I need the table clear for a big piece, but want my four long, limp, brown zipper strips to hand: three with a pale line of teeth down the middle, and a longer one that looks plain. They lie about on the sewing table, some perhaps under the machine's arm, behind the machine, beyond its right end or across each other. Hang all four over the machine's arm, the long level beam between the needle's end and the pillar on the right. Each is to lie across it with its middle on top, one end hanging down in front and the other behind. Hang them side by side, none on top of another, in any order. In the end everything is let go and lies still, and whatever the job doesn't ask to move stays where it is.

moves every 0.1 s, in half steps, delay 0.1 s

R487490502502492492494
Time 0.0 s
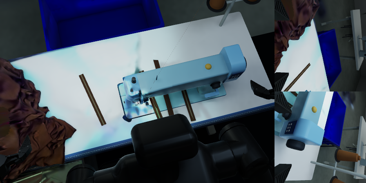C573 R613752350453559566582500558108e620764252 L392754293509557582599500489108e435759192

R475480507503486484494
R439466515503466470489
R410456521505452457491e591424544
R388474524502440453488e598404561
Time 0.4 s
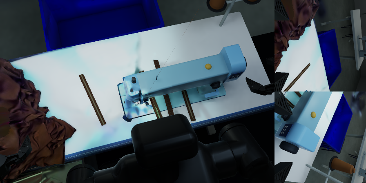C573 R604746353452565560570487570100e627758257 L392754293509557582599500489108e435759192

R384494525498438451491
R388522518488438457488
R396538512483440459492
R420540494479444460489
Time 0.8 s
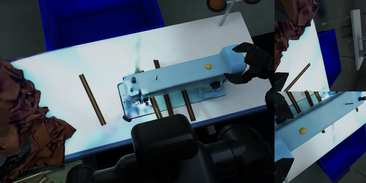C573 R581747357455582536527474593088e643737274 L392754293509557582599500489108e435759192

R436534476475444459492e520362605
R457526462474444454488e504358597
R471522451476442449491
R482520442478440447488
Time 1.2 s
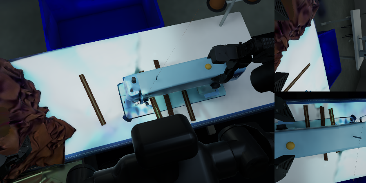C573 R569753351474596505480490597076e646711295 L392754293509557582599500489108e435759192

R490516436481440446492
R493522439488438450489
R493530441493434454492
R491548447500428460489
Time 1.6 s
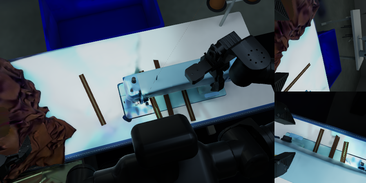C573 R566756340507599491445511583065e639691310 L392754293509557582599500489108e435759192

R487560452504424466492e423422554
R485582460505424478488e432442544
R487592473507424485491
R491602476501432496491
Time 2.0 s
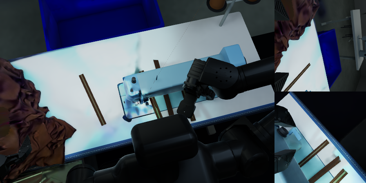C573 R562770332531595510411525539052e625677321 L392754293509557582599500489108e435759192

R494604477495440503495
R501606477491450510500
R505608478488456513500
R514602475483468516500
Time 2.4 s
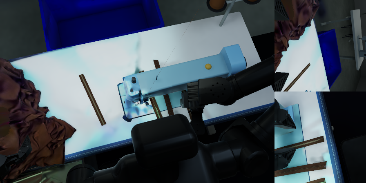C573 R558791329518596521402519496046e622681325 L392754293509557582599500489108e435759192

R518596474480474519500e544552480
R518576481481484515500e540546479
R519560485484492512500
R511536493489494509500
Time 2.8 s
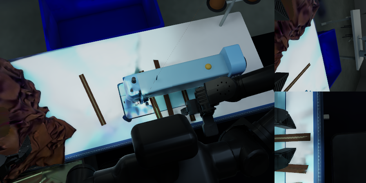C573 R560807325503599511403506477046e628688323 L392754293509557582599500489108e435759192

R510522495493498504500
R504510499
R502506499
hold
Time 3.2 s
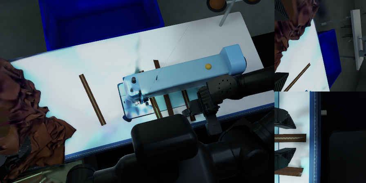C573 R561812324499600506403500474046e629690322 L392754293509557582599500489108e435759192

hold
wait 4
R502502501
R501502502
R502504501
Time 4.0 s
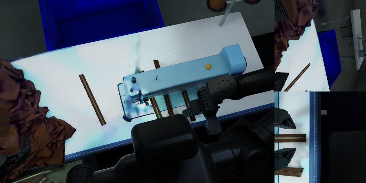C573 R562812324499600506403500475046e629690322 L392754293509557582599500489108e435759192

hold
R500504500
R499506502
R499506502
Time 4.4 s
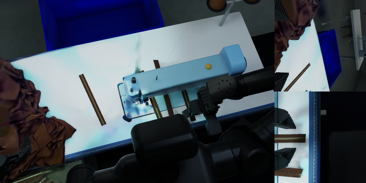C573 R562813324499600506403500475046e629691322 L392754293509557582599500489108e435759192

R499504502
R500504500
R500506500
R500506500
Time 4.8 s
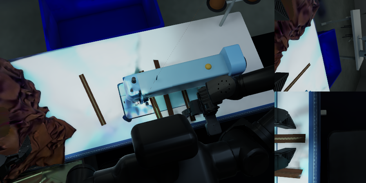C573 R562814324499600506403500475046e628691323 L392754293509557582599500489108e435759192

R499506502
R499504502
R500504500
R500504500
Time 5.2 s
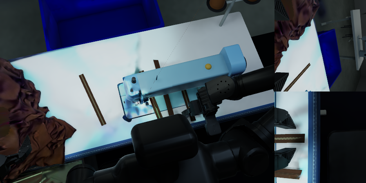C573 R562815324499600506403500475046e628691324 L392754293509557582599500489108e435759192

R499504502
R499504502
R499506502
R500506500
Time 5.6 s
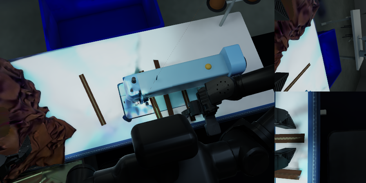C573 R562816324499600506403500475046e628692324 L392754293509557582599500489108e435759192

R502506501
R500504500
R500504500
R499506502
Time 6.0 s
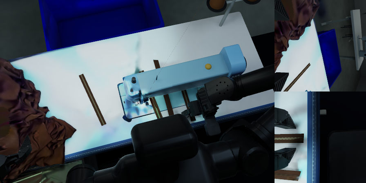C573 R562817324499600506403500475046e627692324 L392754293509557582599500489108e435759192

R499504502
R501504502
R500500500
hold
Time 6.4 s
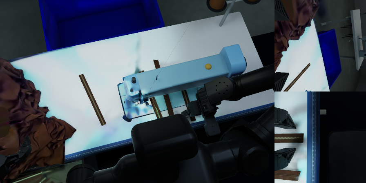C573 R561817324499600506403500474046e627692325 L392754293509557582599500489108e435759192

R500498500
hold
R500498500500500500460
R501498498500500500460
R499500498499500502464
R501500496500500500479
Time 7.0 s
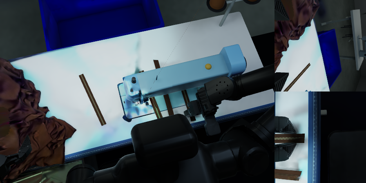C573 R561816324499600506403500474022e627692325 L392754293509557582599500489108e435759192

R501500496500500500479
R501500496498500499479
hold
hold
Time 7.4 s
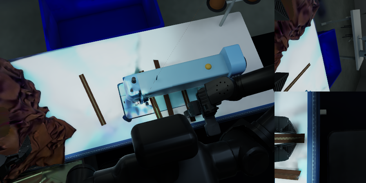C573 R561816324499600506403500474022e627692324 L392754293509557582599500489108e435759192

hold
hold
R501484504
R500468508
R495428515
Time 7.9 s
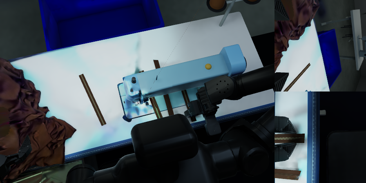C573 R562815324499600505403501474022e628691323 L392754293509557582599500489108e435759192

R492398519498498499490
R488376526
R491368529503496503490e535466442
R489364522505496504490e535476440
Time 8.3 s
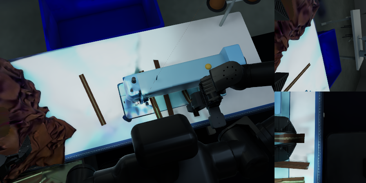C573 R562794326501600502404501473022e632683315 L392754293509557582599500489108e435759192

R489364522507496504490
R491364516509494505490
R494364513510494503490
R494364513511494504490
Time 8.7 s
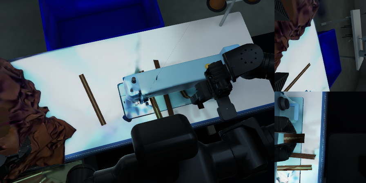C573 R560767327499600503405500469022e637677305 L392754293509557582599500489108e435759192

R493364515515496505490e511478457
R492364512519496506490e513488458
R486366510522496509490
R484366512531498509490
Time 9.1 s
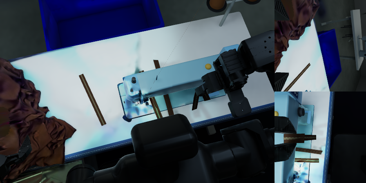C573 R559743327496599510406500466022e639672297 L392754293509557582599500489108e435759192

R481364513536500511490
R479366521542502515490
R477368528547504517490
R477392554543508517490
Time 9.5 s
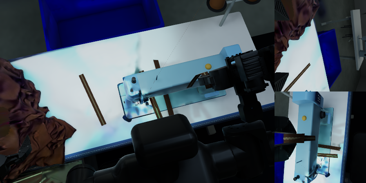C573 R555713331487592536406500467022e639667286 L392754293509557582599500489108e435759192

R478416579536512519490
R487460605524516518490
R490494620514518515490
R497534618505518510490
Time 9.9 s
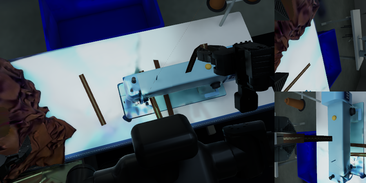C573 R551699349481579559403495475022e639667285 L392754293509557582599500489108e435759192

R503558614500516506490e491516556
R508592584492508500490e496526560
R510616557487502496490
R519626514480498490490
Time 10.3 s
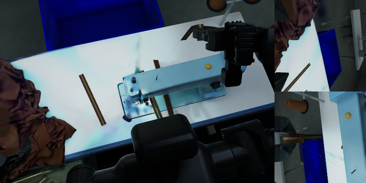C573 R552712370484578561402492484022e638669295 L392754293509557582599500489108e435759192

R525628478474494488490
R525602445474490488490
R525582424474490488490
R521560417476492489490
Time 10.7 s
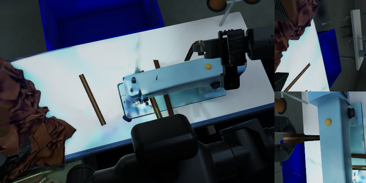C573 R557734365489588546402498480022e639675299 L392754293509557582599500489108e435759192

R521552418478494491490e518548503
R520544420477494493490e520556504
R516542421476494495490
R516538426479496494490
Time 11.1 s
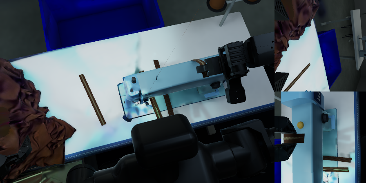C573 R562745348494595530403501476022e642684300 L392754293509557582599500489108e435759192

R516538427478498495490
R512546441482500497490
R506554452486498498490e503486482
R504550466490498499490e500460481
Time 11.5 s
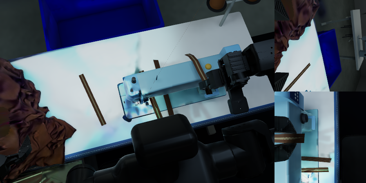C573 R565754335496599516403500475022e645693299 L392754293509557582599500489108e435759192

R515544479495500494490
R506532487
R502520492
R501508498
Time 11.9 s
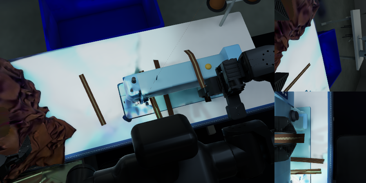C573 R566762331498599513403501475022e645688297 L392754293509557582599500489108e435759192

hold
hold
hold
R501502498498500499514
R501502498498500499513
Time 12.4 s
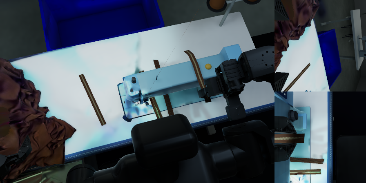C573 R566762331498599513403501475022e645689297 L392754293509557582599500489108e435759192

R498502499499500502510
R500498500
R502482499
R501466496
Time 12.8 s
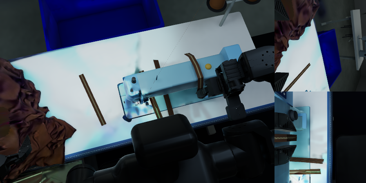C573 R566763331497599512403501475032e645688297 L392754293509557582599500489108e435759192

R502428494498504501500
R501398490496508501500
R493384489496514499500e478410462
R484382483496520499500e467394452
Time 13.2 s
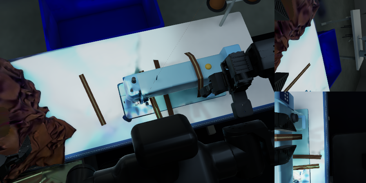C573 R566746327497600507402499479033e643680293 L392754293509557582599500489108e435759192

R475424478496530493500
R465466477497538491500
R454518471493540488500
R446552473493542488500
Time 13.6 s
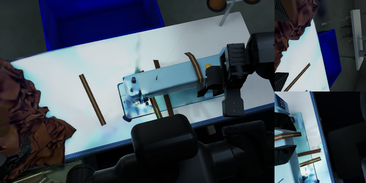C573 R559733323502600503400502503033e634660286 L392754293509557582599500489108e435759192

R445586475495536490500
R445604481500530494500
R455614488503518497506
R464614495507508498506e409478579
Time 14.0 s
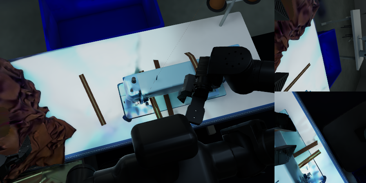C573 R547747319505600500404504527033e618645289 L392754293509557582599500489108e435759192

R470618497506500502506e416500596
R468620494505490506500
R480622496501480509500
R487622496499470510500
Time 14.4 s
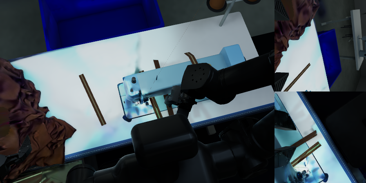C573 R537773322499600508404497526039e597644309 L392754293509557582599500489108e435759192

R500620492494466505505
R510614488491462501505e452574590
R517608486489462496500e459580579
R522606482488464492500
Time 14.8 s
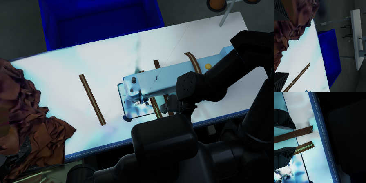C573 R535794322493600506400493502042e586654325 L392754293509557582599500489108e435759192

R520588483491470489500
R522570484493478489500e471566541
R514546490496484493500e499552529
R507530490497492497500
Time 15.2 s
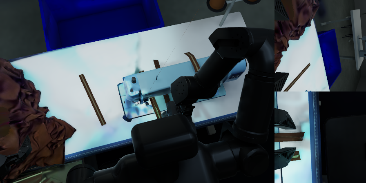C573 R539812319499600499402499479044e577668336 L392754293509557582599500489108e435759192

R499512496
R500504500
hold
hold
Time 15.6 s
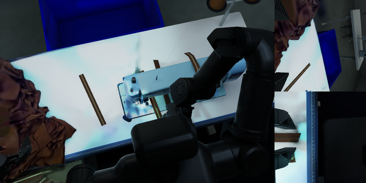C573 R540815318500600498403500476044e577672338 L392754293509557582599500489108e435759192

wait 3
R501502502
R503502503
R503504503
R503504503501500498500e519514506
Re523516507
R496504499
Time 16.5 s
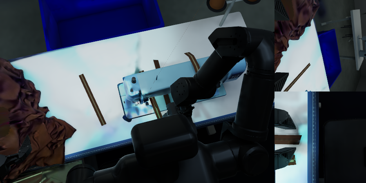C573 R541815318501600499403501476044e578673339 L392754293509557582599500489108e435759192

R498504499
R498504499
R498506499
R498506501e513514506
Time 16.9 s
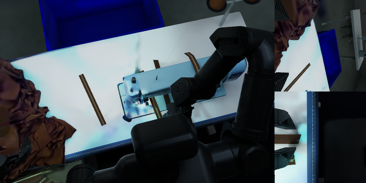C573 R540816318501600498403501476044e579675339 L392754293509557582599500489108e435759192

R500504500e515512505
R498504499
R498504499
R500506500
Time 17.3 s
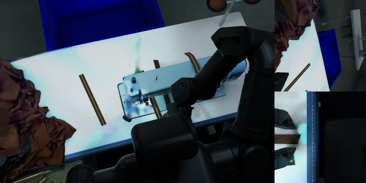C573 R540817318501600498403500476044e581677340 L392754293509557582599500489108e435759192

R500506500
R500500500
hold
R500498500
hold
R500498500500500500460
